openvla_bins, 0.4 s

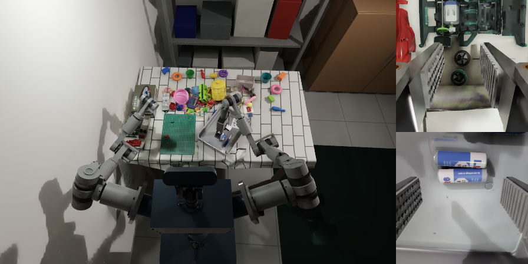R 148 8 1442, 2 48 88, -48 78 -41, 66. L -377 -40 1441, -31 42 86, 9 -88 46, 31. Camera 1321, -2 -47 -88

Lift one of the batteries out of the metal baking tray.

127 135 142 128 128 128 212 128 128 128 128 128 128 104
